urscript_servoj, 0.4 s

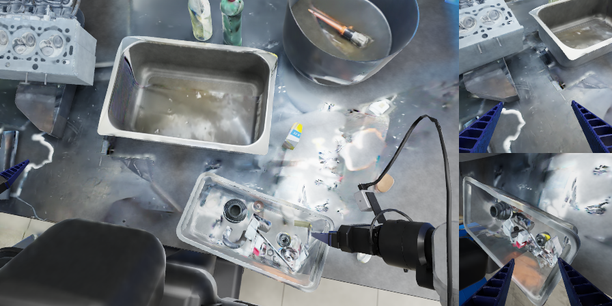R joints 86 -92 -77 -102 38 -82 63, 190 -393 170, 4 57 -82, 17 -81 -56, 65. L joints 65 51 69 -130 125 51 136, 251 420 217, 77 -30 -57, -37 -93 -2, 103. Camera 182 -169 874, 24 6 -97, 17 -98 -2
servoj([1.4986, -1.6083, -1.3379, -1.7758, 0.6550, -1.4343, 1.0999]) # right
rq_move(95) # right
servoj([1.1278, 0.8871, 1.2098, -2.2637, 2.1787, 0.8961, 2.3723]) # left
rq_move(0) # left

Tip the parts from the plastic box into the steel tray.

servoj([1.5530, -1.4647, -1.3415, -1.7778, 0.6746, -1.4362, 1.2687]) # right
rq_move(93) # right
